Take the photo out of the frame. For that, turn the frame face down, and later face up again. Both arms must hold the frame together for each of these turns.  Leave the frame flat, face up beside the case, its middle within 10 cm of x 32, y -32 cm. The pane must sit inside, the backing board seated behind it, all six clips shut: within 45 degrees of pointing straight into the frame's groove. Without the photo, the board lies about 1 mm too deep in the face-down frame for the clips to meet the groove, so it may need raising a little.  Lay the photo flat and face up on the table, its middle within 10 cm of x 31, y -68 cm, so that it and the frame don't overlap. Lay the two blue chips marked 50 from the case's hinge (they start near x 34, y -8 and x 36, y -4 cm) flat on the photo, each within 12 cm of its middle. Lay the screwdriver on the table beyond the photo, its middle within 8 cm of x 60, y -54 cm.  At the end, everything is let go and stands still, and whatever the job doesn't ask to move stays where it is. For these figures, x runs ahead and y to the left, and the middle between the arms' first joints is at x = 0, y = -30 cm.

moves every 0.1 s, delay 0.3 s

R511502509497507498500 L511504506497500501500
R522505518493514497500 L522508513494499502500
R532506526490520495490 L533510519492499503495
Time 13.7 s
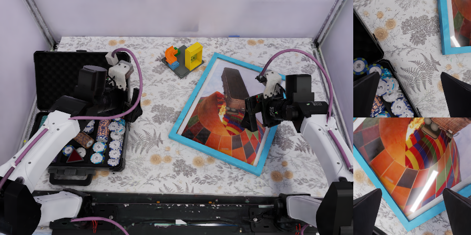C559 R559700367455572553587522544087 L462691376545566561585490448088

R537501533491523494490 L538503523494498503495
R538497535493524494484 L537497524496497503490
R538496534493525493491 L536496524496496503493
R540498533493526493485 L536498524495496503488
R540499532493526493491 L536501523494496504492
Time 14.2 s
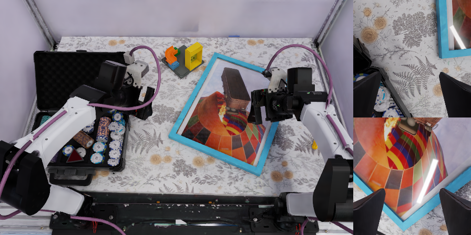C559 R568705374469580551595521524075 L472699381541575552585489448081

R541499531493526493485 L535502521494497504487
R541499531493526492490 L535503520494497505492
R541499531494527492484 L535503519494497506487
R541500530494527491490 L535503518494497506492
R538508526494527491490 L535504517495497507488
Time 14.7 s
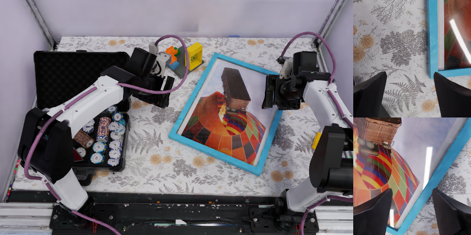C559 R580707384487587547599516498055 L485702389536581547586490451065

R535515522494527490500 L533505516494497507492
R525526513496523492500 L532506515494497508487
R518532508497518493500 L531507514494497508492
R512521507501513494500 L519505506496498507495
R508511507503508495500 L513510501496498507500
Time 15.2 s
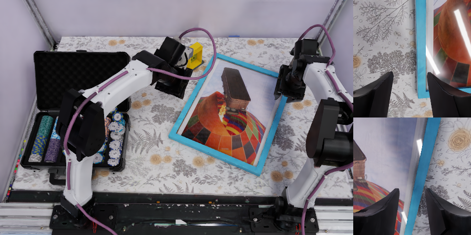C559 R593714394509592537594504467039 L501706399528587541588493453046

R507503508503506496500 L508513498496498507500
R506498509504504497500 L510513503497498506500
R504498508503503498500 L508510501498499505500
R504498507503503498500 L504509497499499504500
R503498506502502498500 L502505496
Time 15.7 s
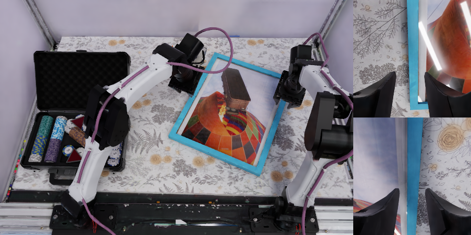C559 R595719393515593534591500458039 L508712403521591537589498454041

R502499504 L503504498
R501499503 L503506498
R500499502 L505506499
R499499502 L507502502
R499498502 L508501503503500498500
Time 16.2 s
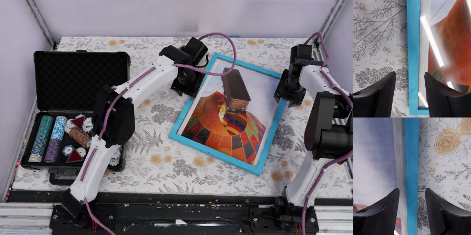C559 R597719395518592536590499456039 L507717402517593533589500455041

R499498502 L508500502503500499500
R499498502 L507499502503500499500
R499498502 L506499501
R499498502 L506499500
R499498501 L506499500
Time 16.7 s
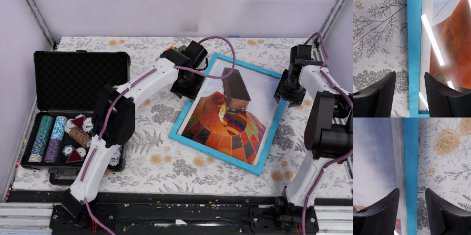C559 R597720395518592535590499456039 L508719402517593534589500455041

L506498500
L505498500
L503498500
L501498501
L499498501
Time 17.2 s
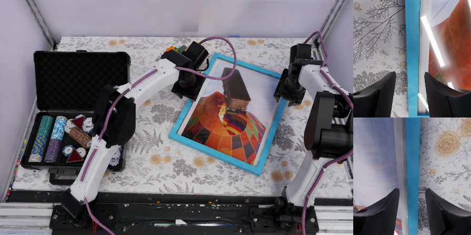C559 R596719395518591536590499456039 L509720402517592535589501454041

L499498501
L499498501
L499497501
L500497501
L500497501
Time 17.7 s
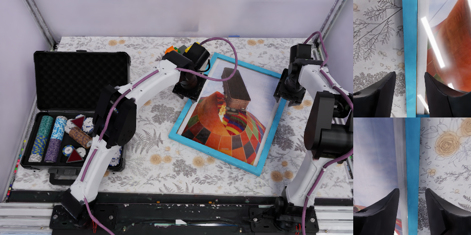C559 R596719395518591536590499456039 L509720402517592535589501455041

L500497501
L499497501
R500508498 L499506500
R500515498 L499513500
R500518497 L499515500
R500523496 L500513501
R500524496 L502508504502499498500
R500521497 L501508503
R500519498 L501508502
R500518498 L500507502
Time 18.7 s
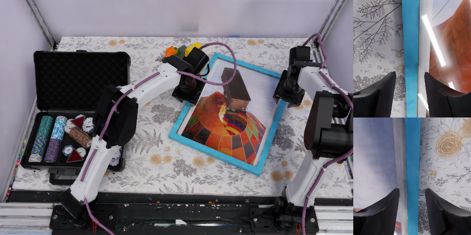C559 R596722395518591536590499456039 L509725401516592535589501455041

R500517498 L501505503
R500519496 L501506502
R500519496 L500509501
R500516496 L498509500
R500513496 L498509499
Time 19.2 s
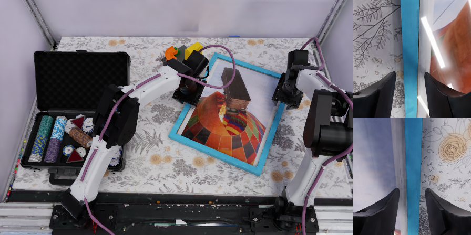C559 R596726396518591537590500456039 L509728402517592536589501455041

R500511496 L498509499
R500510495 L497509498
R500510494 L497509498
R500510494 L497509498
R500509495 L497509498
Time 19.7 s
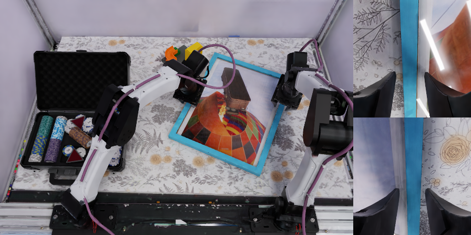C559 R596727396518591537590500456039 L510728402518591537589500455041

R500507496 L497509498
R500507495 L497508498
R500507495 L497508498
R500507494 L497508498
R500507494 L497508498
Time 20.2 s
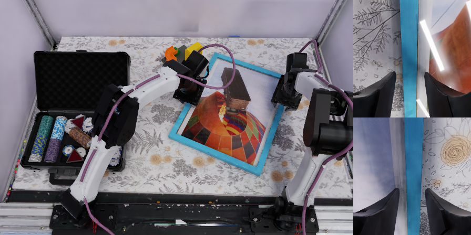C559 R596728396519591538590500456039 L510728403519591537589500455041

R500507494 L497508498
R500507494 L497508498
R500507494 L497508498
R500507494 L497508498
R500507494 L497508498
R500504494498500501494 L497505498498500501491
R500502494498500501494 L497501498498500501491
R500502494498501501463 L496501498498500501461
R502502493497501500466 L496501497498500502466
R501502493497501500480 L496502497498501502480
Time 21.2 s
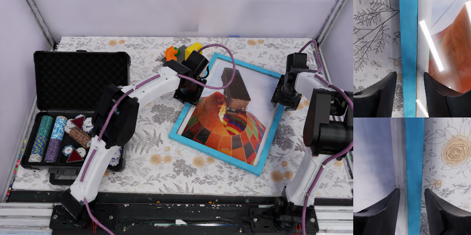C559 R596728396518591538590501456035 L510728403519591537589499455036

R499502493497500501481 L497502496498501502481
R499502493497500501481 L497502497498501502481
R499502493497500501481 L497502497498501502481
R499502493 L497502497
R499502493 L497502497
R499502494 L497502497
R499502494 L497502497
R499502494 L497502496
R499502494 L498501496
R499502495 L498501497
R499502495 L498501498
R499502495 L498501498
R499501495 L499501498
R499502495 L499501498
R500502495 L498501498
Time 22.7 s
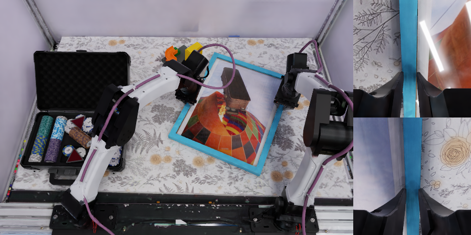C559 R597728396519590538590500456020 L510728403519591538590500456019

R500501495 L498501498
R500501495 L498501498
R499501496 L499501498
R499501496 L499501498
R499501496 L499501498
R500501496 L498501499
R500501497
R500501498
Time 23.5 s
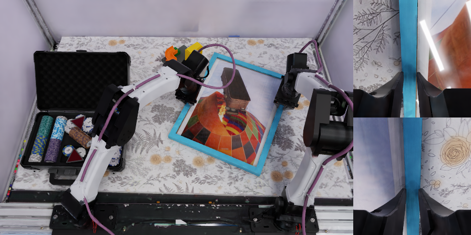C559 R597728396519591538590500456020 L510728403519591537589500455019

R500501498
R499501498
R499501498
R500501498
R500501498
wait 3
R500497500 L500496500
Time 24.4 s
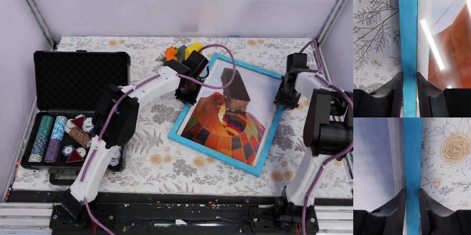C559 R596728395518591537590500456020 L510728402518591537589500455019

R500492500 L500492500
R500487500 L500487500
R500482502 L501482501
R501482506503499499490 L502482504
R503482512506499498490 L504482508503498498490
R510482516509496497490 L509482501505496497490
R514482516510494496490 L513482493507494497490
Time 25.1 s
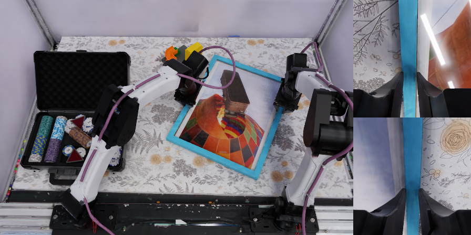C559 R595728391515594530589500455020 L508728399516594531589501454019

R515482513511490496490 L514482482508490496490
R515482510511487496490 L514483471508487496490
R511482510512486496490 L513482467508485496490
R509482514513485495490 L511482468508484496490
R503482519514484495490 L507482471508484495490
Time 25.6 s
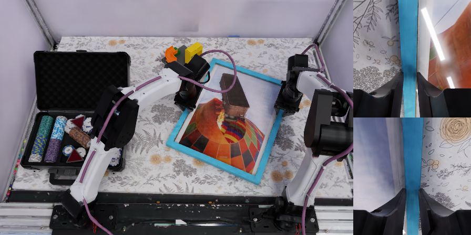C559 R595728387512596527591500459020 L508728391513594531590501457019

R499482521515483496490 L504482471509483495490
R494481524516483496490 L501482472509483495490
R491481525517483496490 L498483472509482495490
R483481529517482496490 L492483475509481495490
R477481533518482496490 L487483476509481495490
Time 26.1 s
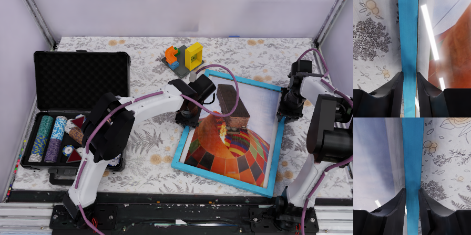C559 R594728380507597525596501471020 L507728374507594532595503470019

R469481537519482497490 L481483482510481496490
R464481539519483497490 L477483486510482496490
R461481541519486498490 L473483495510484496490
R459481543520488498490 L470483502511486496490
R458480544520491498490 L468483510511489496490
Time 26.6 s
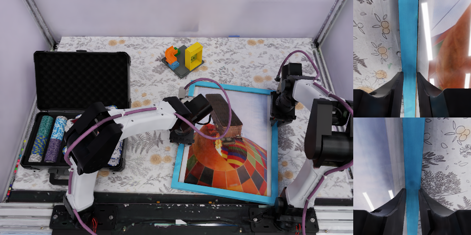C559 R584728378503597524599500487020 L500728358502595532599503485019

R457480546520493499490 L466483517512491496490
R456481548520495499490 L464484524512493496490
R456482549520497499490 L463484528512494496490
R460485548519498499490 L466487531512495496490
R465488546519500498490 L470491531512496496490
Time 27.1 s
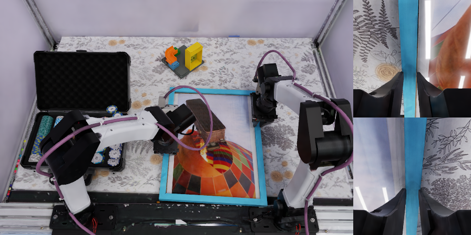C559 R568728378499597525600501497020 L485728352498595531600504493019

R478492544518500498490 L483494529512497496490
R488495542518500498490 L492497526512497497490
R495497541518499499490 L499499524511496497490
R496499541518499499490 L500501524511496498490
R496499541518499499490 L500501524511496498490
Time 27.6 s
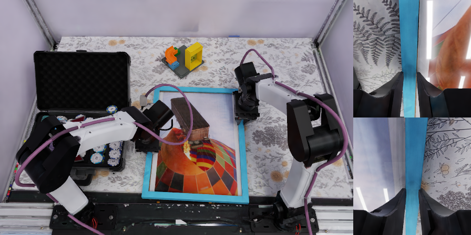C559 R557728381499597526600501497020 L474728354500595532600502493019

R496499541518499499490 L500501524510496498490
R496499541518499499525 L500501524510495499525
R496499541518499499525 L500501524510495499525
R496499541518499499523 L500501524510495499523
R500500500500500500500 L500500500500500500500
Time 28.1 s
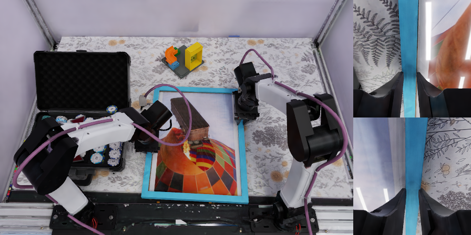C559 R557728381499597526600501498021 L474728354501595533600502493020

R500500500500500500500 L500500500
hold
R499500506 L501500502
R497500513506500501500 L501500502
R496499519508500501500 L501500502
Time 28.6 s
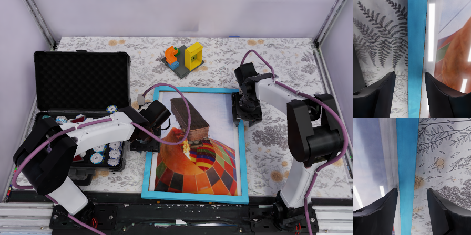C559 R559728377503598520600497498044 L472728355498594533600504493043

R496499520509500501500 L501500502
R496499519509500501500 L501500502
R497499518508500501500 L501500502
R497499518508500501500 L501500502
R497499518508500501500 L501500502
R497499518508500501500 L502500502
R497499517508500501500
R497499517508500501500
R497499518508500501500
R497499518508500501500
R497499518508500501500
R497499518508500501500
R497499518508500501500
R497499518508500501500
R497499517508500501500
R497499518508500501500
R497499518508500501500
R497487518508500501500 L500488500
R497475518508500501500 L500476500
R497465518508500501500 L500466501
R497456518508500501500 L503457503
R511460515511503500500 L517459507506500499500
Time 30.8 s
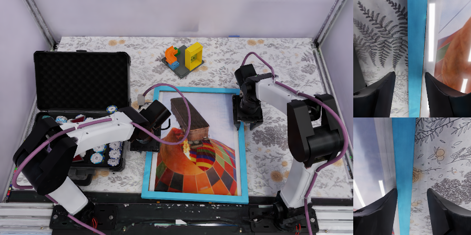C559 R559728375503598518600497498044 L472728354497594533600505493043

R524468511514506500500 L530465508509500498500
R536475506517509500500 L543473511513500499500
R544480506518511499500 L551479510514499499500
R543482512520511499500 L553482511515498499500
R540483517522510498500 L553481513516496497500
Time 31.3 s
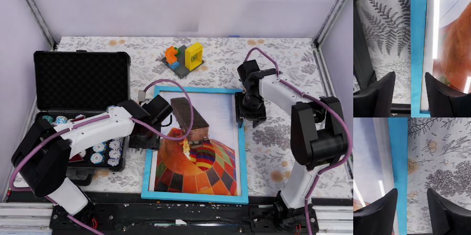C559 R564723372505598518600496495044 L475720353495594533599509491043

R541484518523510498500 L554480514517496496500
R542483518523510497500 L555480514518496495500
R543481520523510497500 L555481513518496495500
R544481521524510496500 L555482512518496495500
R545481520523509496500 L556481512518497494500
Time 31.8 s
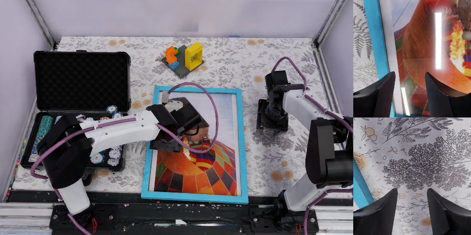C559 R581725366511596525598495479044 L491719353492590543598514489043

R546482519523509496500 L556481511518497493500
R546480520523509495500 L556481510518497493500
R546480520524509495500 L556480510518497492500
R545480520524508495500 L556480509518498491500
R546479520524508495500 L555480509518498491500
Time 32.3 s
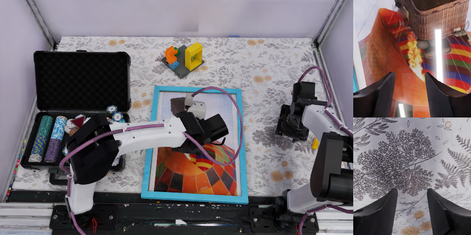C559 R596726362518593532594494465044 L506720354492583555598515490043

R547478521524507495500 L556479508518498490500
R548477521524507494500 L558479508518498490500
R536476524521503494500 L557479507517499489500
R523474527519500494500 L556479506517499489500
R513473529517497494500 L541478505514499490500
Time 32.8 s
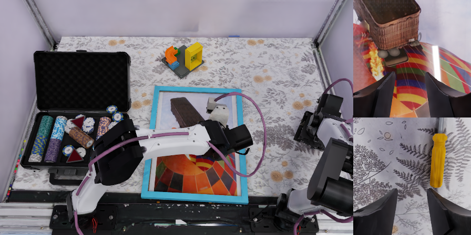C559 R613728357527588539586497449044 L525720356496574567599513491043

R509474528515497494500 L540478505514499489500
R509475525514498495500 L538479504513499489500
R509475524513499495500 L543479505513499488500
R509476522512499495500 L537479503511499488500
R508481518510499496500 L534480501509499489500
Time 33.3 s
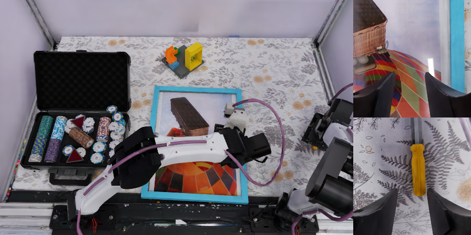C559 R617728358528585543585498447044 L537721357499567575599512491043

R506486514507500497500 L531478502508498489500
R505491509504500498500 L532477502508498489500
R503494506 L527480500507499491500
R502497503 L523482498506499493500
L523481498505499493500
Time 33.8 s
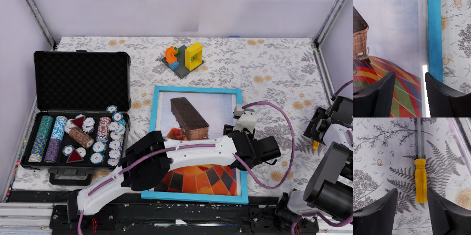C559 R619723363531580552586500448044 L545721358502563578599508491043

L524481498505499493500
R500502498 L521481498505499493500
R500502498 L517481497505499493500
R500502498 L514481496505499493500
R500502498 L513480496505499493500
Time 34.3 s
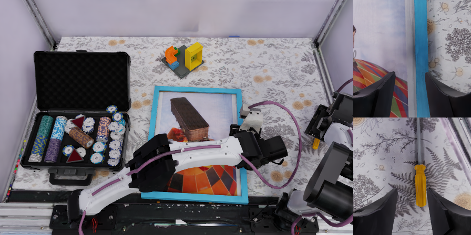C559 R620722364532578553586500448044 L550722358503563578599507491043

R499502498 L514479497505499493500
R499502499 L514479497506499492500
R499502499 L515479497506499492500
R499502499 L513482497505499493500
R499501499 L511484499504499493500
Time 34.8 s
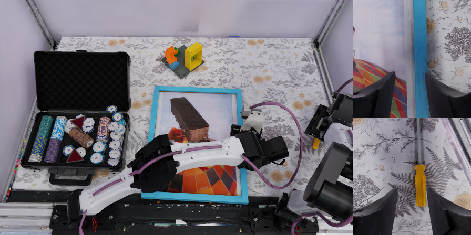C559 R620722364532578553586500448044 L550722358502562578599508491043

R499501499 L506490502502499496500
R499502499 L500498503
R499501499 L500499503
L500500502
L500500502
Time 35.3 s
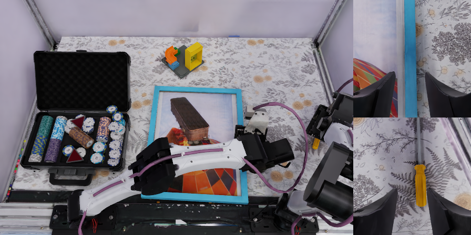C559 R620722364532578553586500448044 L553717357505559581600503492043

L499501502
L499501502
hold
hold
R505508494496497502500 L499510501500499501500
R509514489493495503500 L499518502
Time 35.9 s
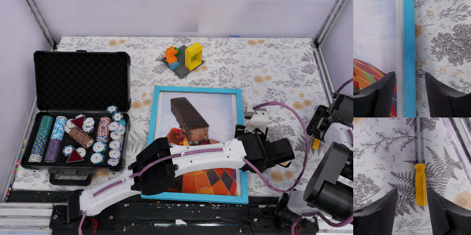C559 R619722364531579553586500448044 L553717357506559581600502492043

R509514489493495503500 L499519502
R505516491495496502500 L498522502
R500515497498496501500 L496522502
R499515499 L496521502
R500516499 L497519502
R500515498 L497518502
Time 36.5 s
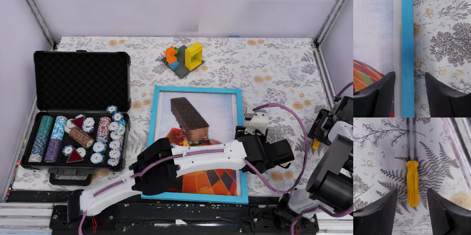C559 R622726362528583548587500451044 L554720357506558581600502492043

R500516497 L496520501
R500515496 L495520501
R500512496500499500460 L495520501
R499509496500500500460 L495520501
R499508496500500500470 L495519501
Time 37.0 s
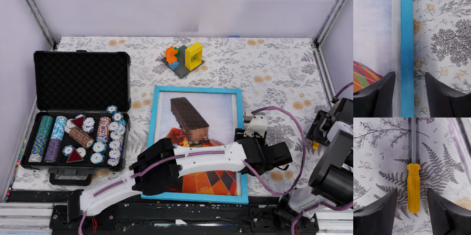C559 R622730362527583548588500452044 L554724357506558581600501492043

R499507496500500500484 L495517501499499502460
R499507496500500500484 L495514501499499502460
R499507495500500500484 L495512501499499502470
R499507495 L496512501499499501481
R498507494 L496512501499499501481
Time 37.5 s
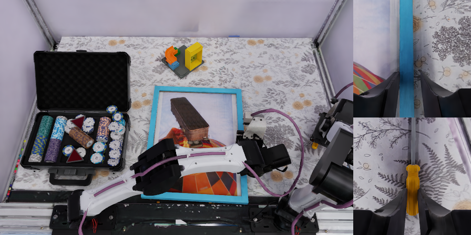C559 R622730362527583549588500452017 L554726357506558581600502492019

R497506494 L496512501499499501481
R497506493 L496512501
R497506493497500501490 L496512500
R497505493497500501490 L496511499
R496506493497500501490 L496511499497500502490
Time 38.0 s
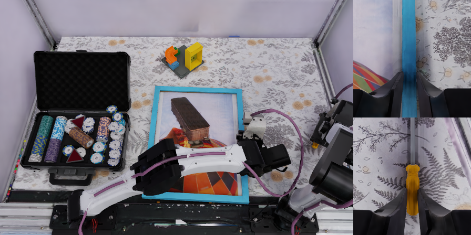C559 R622730363528581551588500452017 L554726357505558582600501492020

R496505493497500502490 L496511499497500502490
R496505493497500502490 L496511499497500502490
R496505493496500502490 L496512499497500502490
R496505493496500502490 L496511499497500502490
R497505493496500502490 L496511499497500502490
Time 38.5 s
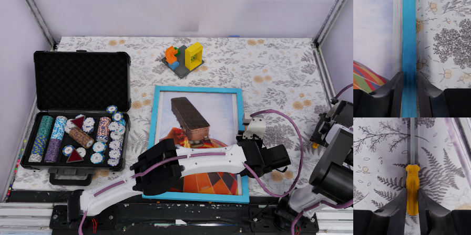C559 R623730363528581552588500453017 L554726358505557582600501493020

R496505493496500502490 L496511499497500502490
R496505493497500502490 L496511499497500502490
R497504494497500502490 L496511499497500502490
R497504494497500502490 L496511499497500502490
R497504495497500501490 L496511499497500502490
R497504495497500501490 L496511499497500502490
R497504495497500502490 L496511499497500502490
R496504495 L496511499497500502490
R496504495 L496511499497500502490
R497504495 L496511499497500502490
R497504496 L496511499497500502490
R497504496 L496511499497500502490
R497504496 L496511499497500502490
R497504496 L496511499497500502490
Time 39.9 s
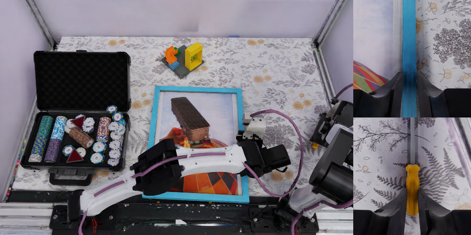C559 R622730363528581551588500453017 L554726358505557582600501493020

R497504496 L496511499497500502490
R497504496 L496511499497500502490
R497504496 L496511499497500502490
R497504496 L497496499498500497490
R497504496 L498481500499500493490
R497504496 L498475500500500491490
R497504496 L496462500499500488490
R497504496 L495449500499500485490
R498489497 L494436501498500481490
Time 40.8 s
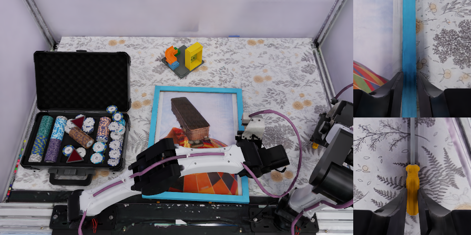C559 R622730363527581551588500453017 L554726357507556583600498493020

R499475498 L497423503499499477490
R499476498 L504425504501499478490
R498464506503500498490 L505418504503499475490
R499453517507500495490 L502417503503500475490
R504453524511501493490 L503427501503500478490
